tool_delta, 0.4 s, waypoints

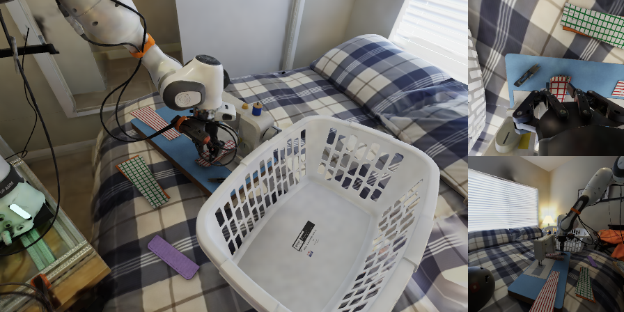R -86 615 630, -7 100 -3, -78 -4 63, 47. Camera 732, 1 70 71, 100 -2 0

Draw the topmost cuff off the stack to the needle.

R503504500499500500489
